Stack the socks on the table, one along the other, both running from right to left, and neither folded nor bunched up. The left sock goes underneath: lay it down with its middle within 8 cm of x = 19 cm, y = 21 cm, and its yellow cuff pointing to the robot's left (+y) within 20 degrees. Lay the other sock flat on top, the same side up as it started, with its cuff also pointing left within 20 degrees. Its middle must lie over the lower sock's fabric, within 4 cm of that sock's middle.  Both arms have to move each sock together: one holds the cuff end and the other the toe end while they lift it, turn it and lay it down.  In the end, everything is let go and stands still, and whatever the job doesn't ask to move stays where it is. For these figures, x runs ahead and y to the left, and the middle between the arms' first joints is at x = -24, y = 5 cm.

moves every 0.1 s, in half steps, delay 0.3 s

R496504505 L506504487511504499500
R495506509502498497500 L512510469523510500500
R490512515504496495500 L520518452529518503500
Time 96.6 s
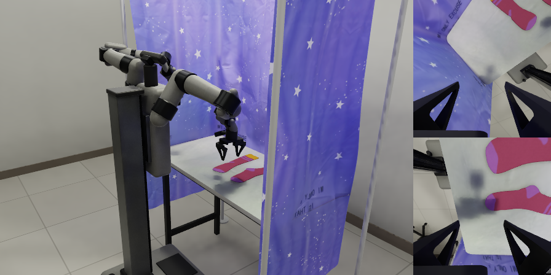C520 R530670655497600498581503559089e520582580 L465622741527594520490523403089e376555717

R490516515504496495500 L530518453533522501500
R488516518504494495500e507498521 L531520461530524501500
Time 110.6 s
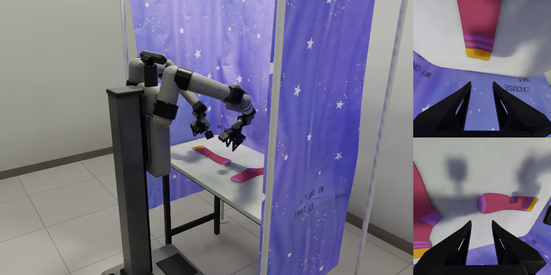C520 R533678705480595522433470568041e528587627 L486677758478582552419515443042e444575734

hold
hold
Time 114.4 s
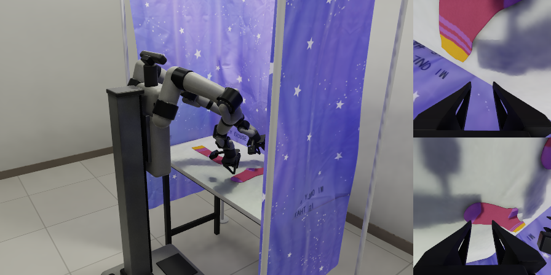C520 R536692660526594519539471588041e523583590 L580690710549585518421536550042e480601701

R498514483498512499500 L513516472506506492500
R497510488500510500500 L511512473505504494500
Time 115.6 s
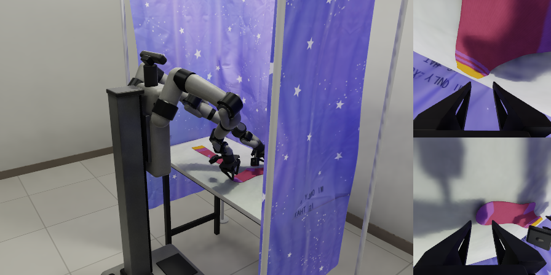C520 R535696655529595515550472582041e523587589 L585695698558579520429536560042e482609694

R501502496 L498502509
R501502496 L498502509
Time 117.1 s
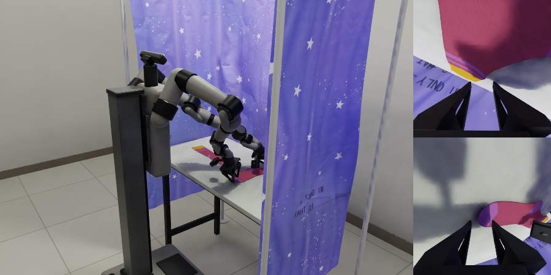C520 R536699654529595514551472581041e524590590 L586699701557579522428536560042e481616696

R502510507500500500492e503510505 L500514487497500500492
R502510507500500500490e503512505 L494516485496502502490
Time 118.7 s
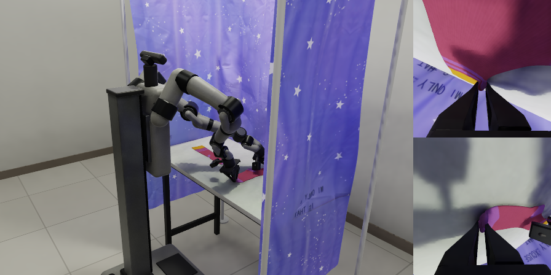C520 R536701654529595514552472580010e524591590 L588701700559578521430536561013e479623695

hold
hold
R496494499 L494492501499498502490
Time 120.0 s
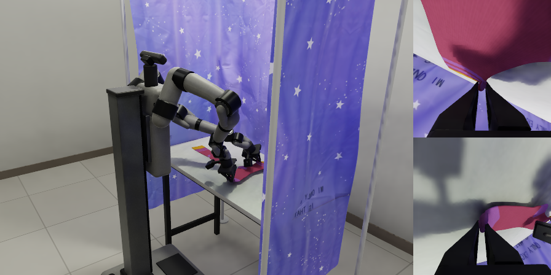C520 R532698649527595518536473589010e521584587 L571697706551579533418534546013e462631713

R503500502 L526494513500508497510
R503500502 L521488506500506497500
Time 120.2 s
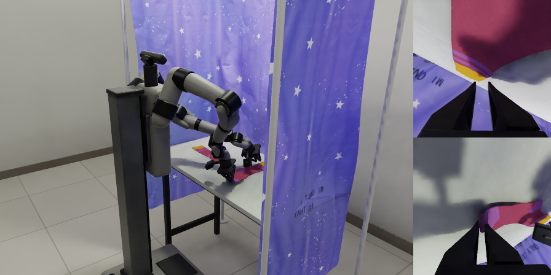C520 R531699650526595519535473590010e522585587 L571697705552579532418535546032e462631713

R503500502 L519488502501506496500
R503500502 L519488502499506494500
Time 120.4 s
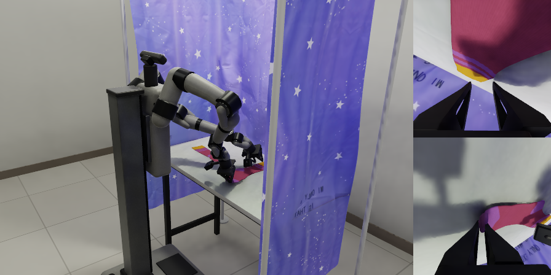C520 R531699650526595519535472590010e522585587 L573698707552579531419535548041e463630712

L518490507500506497500
L519490508500506497500e514480498
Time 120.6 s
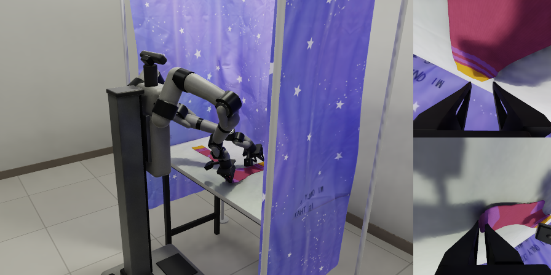C520 R531699650526595519535472590010e522585587 L574698707553579530420535549041e464630712

L520488503501506496500
L519486502501506496500
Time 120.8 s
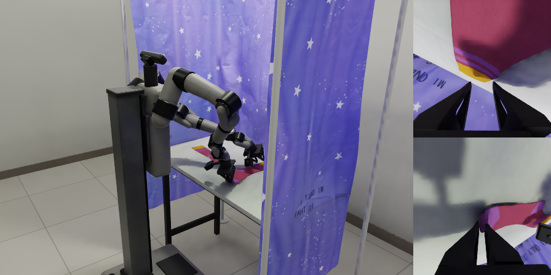C520 R531700649526595519535473590010e522585587 L575698708554579528421536550041e465629712

L516490500500506497500
L512490502
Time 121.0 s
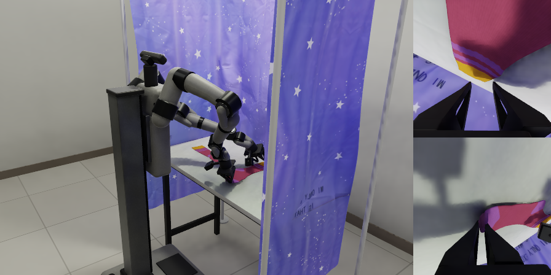C520 R531700650526595519535472590010e522585587 L576698709555579528422536551041e466628712

L509488502
L508488499
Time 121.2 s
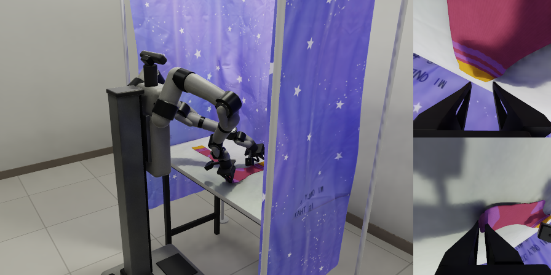C520 R531700650526595519535472590010e522585587 L577698708555579526423536553041e467627711

L508488499
L508488499
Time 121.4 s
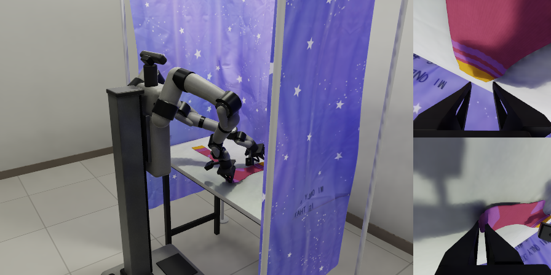C520 R531700650526595519535472590010e522585587 L577698709555579527423536553041e467627711

L506492499
L504494498
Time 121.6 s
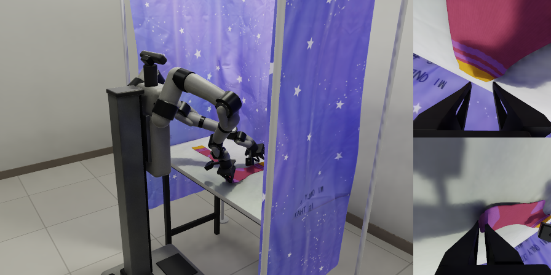C520 R531700650526595519535472590010e522585587 L577698709555579527423536553041e467626711

hold
hold
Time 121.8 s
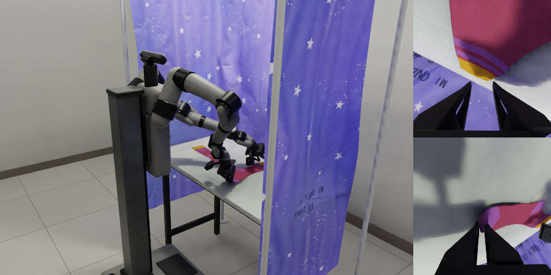C520 R531700650526595519535472590010e522585587 L578697709556579526423537553041e467626711

hold
hold
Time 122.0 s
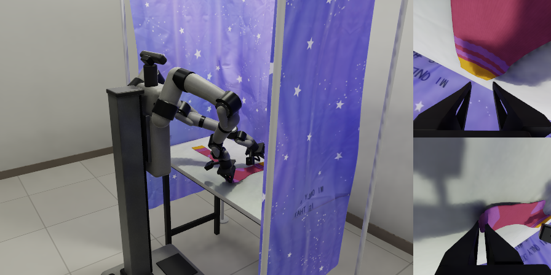C520 R531700650526595519535472590010e522585587 L578697709556578527424537553041e467626711

hold
R500498500 L495502503
R500500500 L488504508
R500502500 L487510510500498500500
R502502501 L483522515
R502504501 L492524507
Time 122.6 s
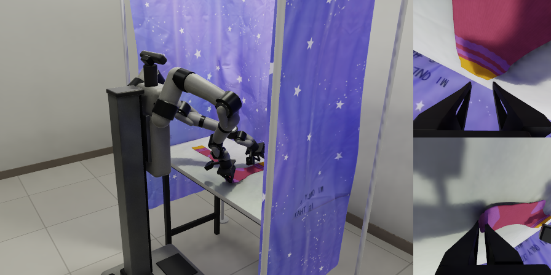C520 R531700650526595519535472590010e522585587 L578696709557578526424538553041e467626712

R502504501 L500524500
R502506501 L497528500502498501483
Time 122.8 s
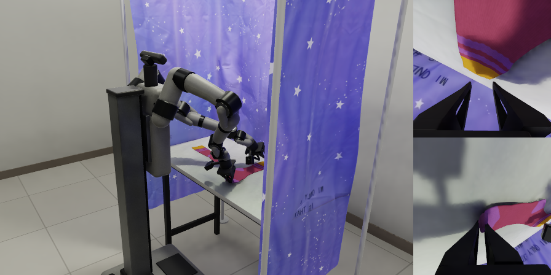C520 R531700650526595519535472590010e522586587 L578696710557578527424537553041e466626712

R502508501 L499520494500500500483
R500508503 L500518497499500502483
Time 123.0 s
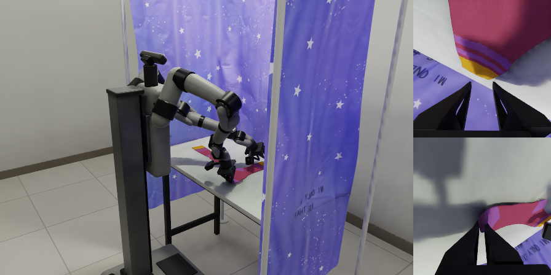C520 R531700650526595519535472590010e522586587 L577698711557578528424537553041e467627712

R499508502 L497516500499498502493
R499506502 L495516496499500502490
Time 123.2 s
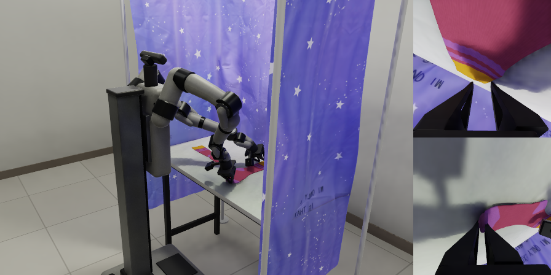C520 R532701650527595519535472590010e522586588 L578700711557577527424537553023e467627711

R497504498 L495514493499500502494
R497502498 L495512496499500502487
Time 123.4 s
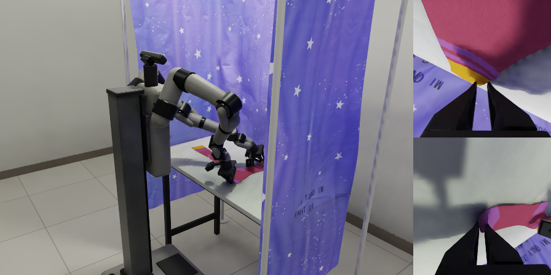C520 R532701651527594519535472589010e522587588 L578700711556578528423537553016e468627710

R497500498 L493512497499500502488
R495492496 L491502498499498502489
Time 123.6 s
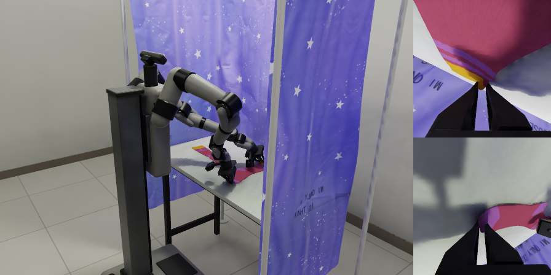C520 R532701651527594519535472589010e522587588 L578701711557578528424537553013e468627709

R494486495 L490490497500498500490
R494458495 L490466497500498500490
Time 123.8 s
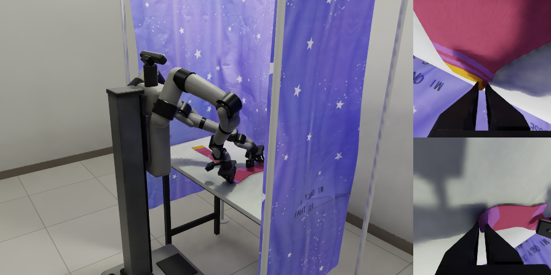C520 R532701651527594519535472589010e522587588 L578701711557578527424537553012e468627709

R493438497 L488450498
R499454502 L493464505
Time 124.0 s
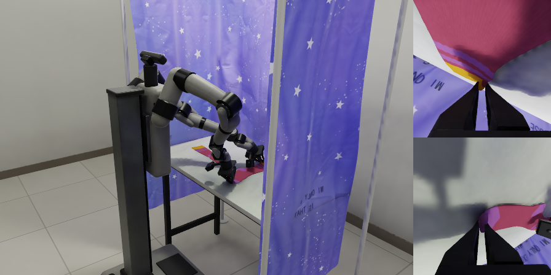C520 R532700650527594520535472589010e522586587 L578699710557577527424538553011e467627711

R503486500 L498490509e500486510
R496506499 L496508502e503492502
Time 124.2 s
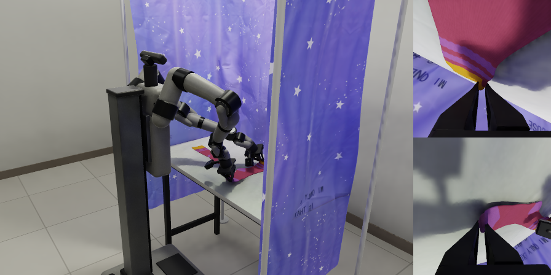C520 R531695650526594519535472589010e520582585 L576696709557578526424538553011e465627713

R496506499 L496510502
R500500500500500500491 L500500500
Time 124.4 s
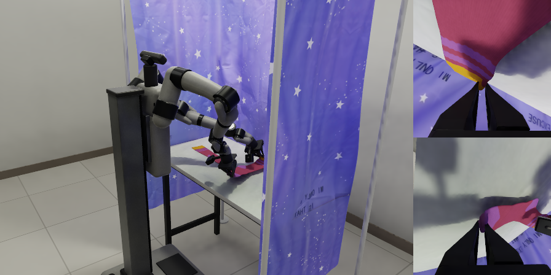C520 R532692650528594520535471589010e519580584 L577693710557577527424538553011e465626715

R500500500
hold
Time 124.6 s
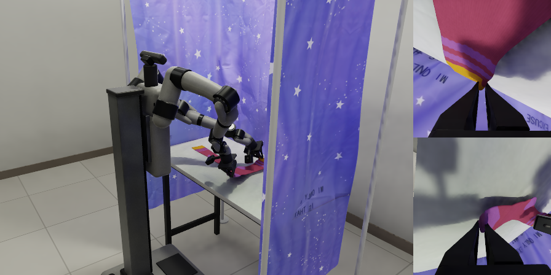C520 R532693650527594520535471589010e519580584 L576694710556578527423537553011e465625715

hold
hold
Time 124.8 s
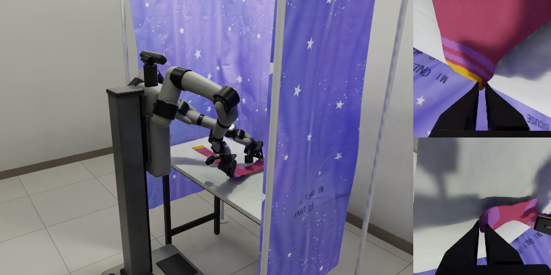C520 R532693650527594519535471589010e520580585 L576694710556578527423537553011e465625715

hold
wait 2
R500482503499488502491 L477480520503492505490
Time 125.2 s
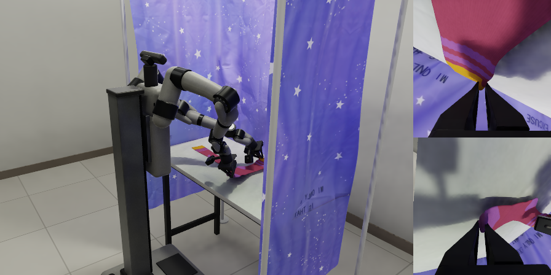C520 R532693650527594519535471589010e520580585 L576694710556578527423537552011e465625715

R502464507500474503491 L454456538508482509490
R512454510502472501491 L444452547511478512490
R515458510500476497491 L443464549508478512490
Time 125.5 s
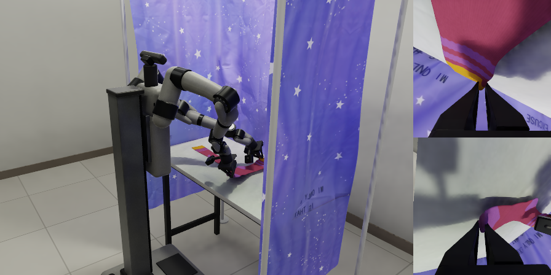C520 R531692650526595520532472590010e519578584 L575693710555578528422536551011e463625717

R510464510498476499491 L441474545508478512490
R503478505500484500491 L462484528507488508491
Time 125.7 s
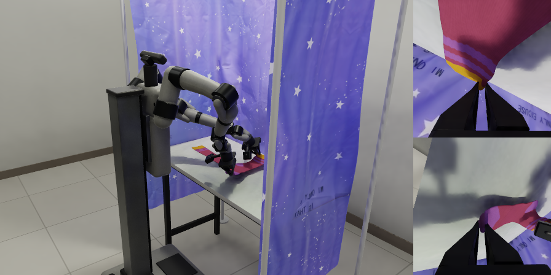C520 R533688651523594523523471593010e517575583 L570687715550579536417532546011e460623721

R508478506501484498491 L462484526504488508491e488476521
R508476512500478500491 L448482533506480512491e483472525
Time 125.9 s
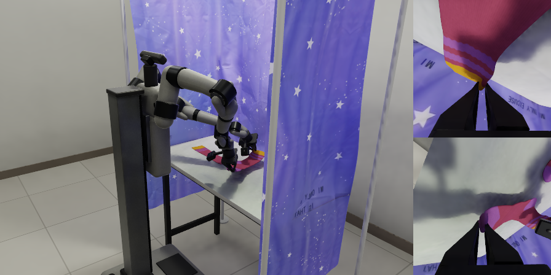C520 R533685653521595525514472595010e516572582 L564684719544580541413528540011e458622724

R513470516501476498491 L447470537507480511491
R512480520501476498491 L443482542506478512491
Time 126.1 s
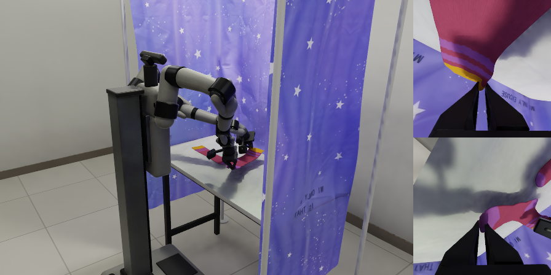C520 R533683654519595526509472595010e515571582 L560684722540581544410525536011e456620726

R510492523500474500491 L434496544506476515491
R507498523500476500491 L440506534504480514491
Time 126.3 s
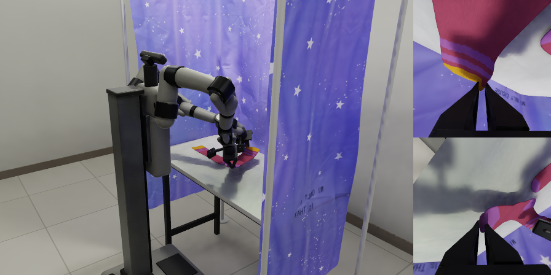C520 R534681655517595528501472596010e514569582 L556680725534581548407521531011e454618728

R507496529501474498491 L442502531503480512491e489470514
R506496531501472498491 L436498536504478514491e492460517
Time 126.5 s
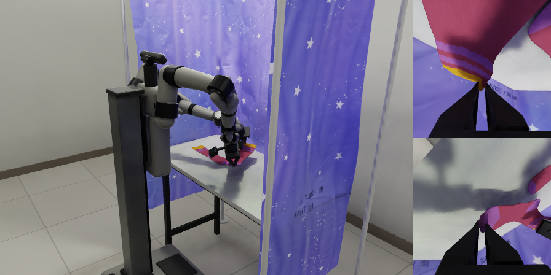C520 R535680656514595529493472596010e515569583 L550679729526581552404516523011e452616730

R506494531503476500491 L445494533506482512491
R505496535502476501491 L445494533504480511491
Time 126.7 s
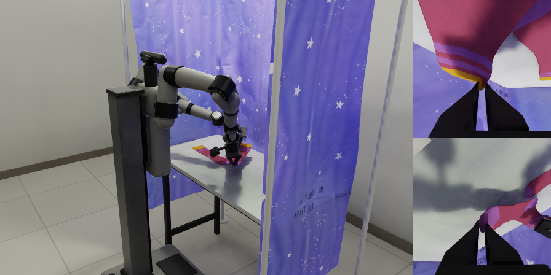C520 R535680659512595530485472595010e516569585 L544681732519582554402512516011e451614732

R506498538500474500491 L437498534502478514491
R504496537500476500491 L442502528502480514491e495460509
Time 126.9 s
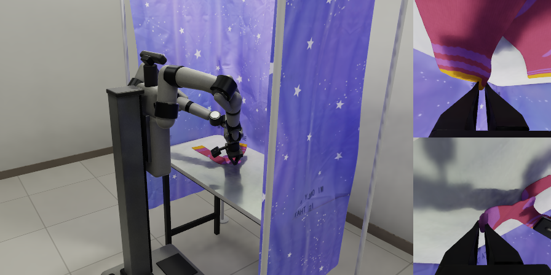C520 R536680662510594532476471593010e518570587 L538680736512582557401508510010e450611733

R500498536502476501491 L441500529500480513491e499452507
R502500540502474501491 L440492537503480512491
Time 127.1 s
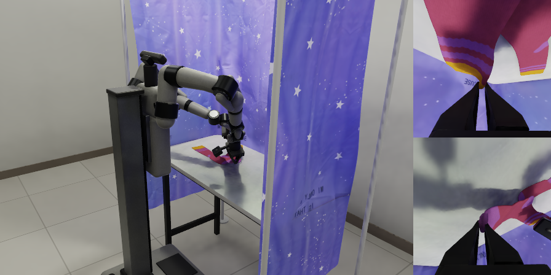C520 R538680665508594532468472590010e519570590 L533679738505582557400504502010e449609734

R502500535500480500491 L457488532504482508491
R496500540499478502491 L444498532501480511491e495464503
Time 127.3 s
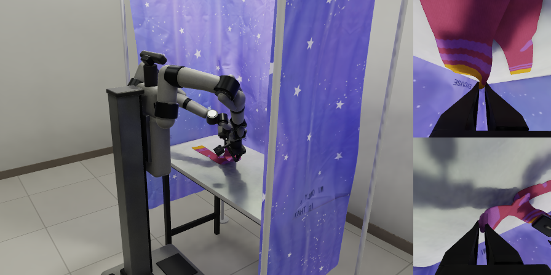C520 R537679669504594533461471587010e521571593 L526681740496582557400498496010e448605735

R497502546499474502491 L433506526497480513491e495456503
R497500542502480501491 L453494529501484508491
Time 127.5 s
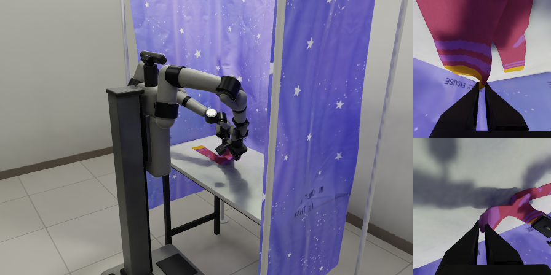C520 R539679673503594533454472584010e522572596 L522679745491581558401497488010e447602736

R495500545502480501491 L456490536502482507492
R497502549499476502491 L437498534498478512492
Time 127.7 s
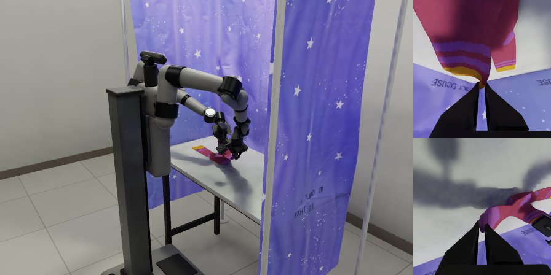C520 R538679677499594533447472580010e524573600 L514681745482582555402490483010e447599736

R496502543500480500491 L445500527497482510492e496464499
R488508550502480501491 L449506526497484510492e500462497
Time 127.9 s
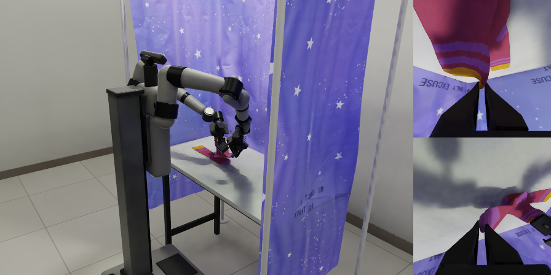C520 R538679681497594533442471576010e525575604 L512679748479581555403490478010e445597737

R489518552500476503491 L454508532499484507492
R493518543499482502491 L462508528499486504492
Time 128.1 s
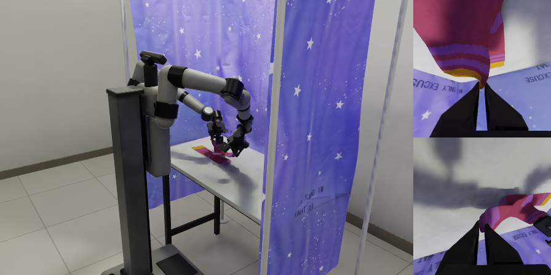C520 R539679687495594533436472571010e526576608 L504680751470581551406484469010e444594737

R487522548502482501491 L452522528497486507492
R489534552499480502491e506548551 L445534530497484507492e498494499
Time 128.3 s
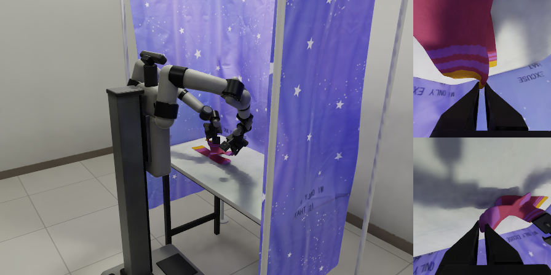C520 R538681691492594532430472566010e527579613 L500681753466580549408482466010e444592737

R490534548499484502491 L448538527497484507492e504494495
R479534552500482503491 L449534528497486507492
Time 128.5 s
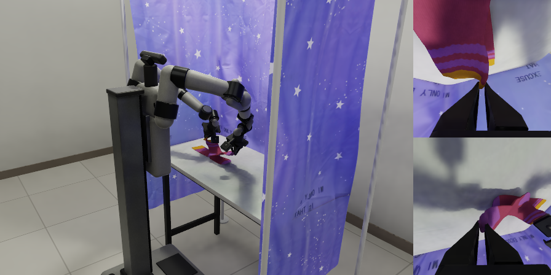C520 R537682696490594532426471561010e528582618 L497681756463580547410481462010e443591738

R483538553499480502491 L461530530495488503492
R487532554500484503491 L458532527496488505492
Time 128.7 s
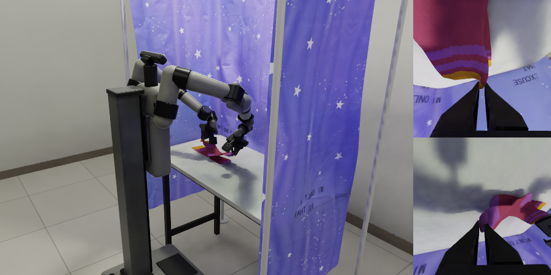C520 R537685702489594532423472557010e528586623 L488687759456579543414476456009e442591738

R482536532500490503491 L461546517498492506492e504518498
R489544507 L483552502e517524491
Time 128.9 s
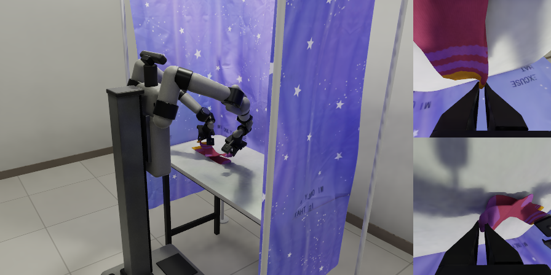C520 R537690706487594530419472552010e528591629 L488687762456580541414477454009e442592738

R498536493 L499538494
R502520494 L504524488
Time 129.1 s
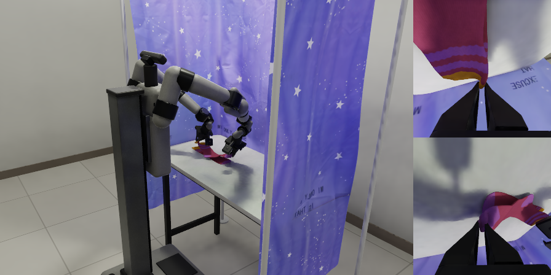C520 R534692712485594530417471547010e527594634 L483691765453579539417475449009e441593738

R500504500502502501514 L502510491497502500514
R498498503502502501513 L501504496499500502514
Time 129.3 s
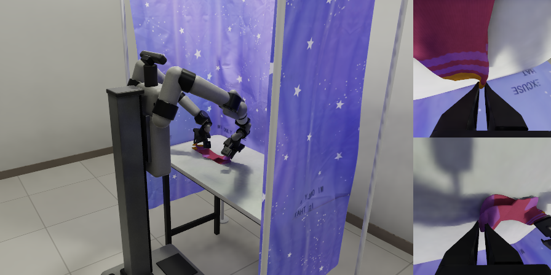C520 R534696710485594529417472548010e526597635 L482695765452579539417475449009e442595738

R499486502502500501519 L501490496499500502520
R500474500500500500510 L501478496499500502510
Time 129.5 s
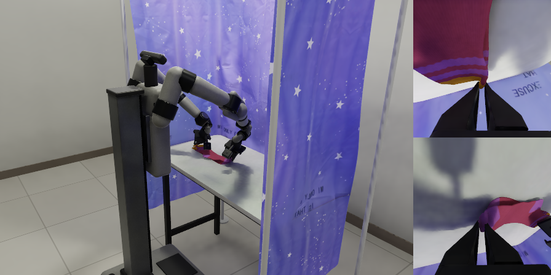C520 R535697710485594529417472549011e526597635 L482696765452579539417475450010e443595738

R506448492500500500535 L502452491499500502535
R521426483498502499531 L507430485499500502531
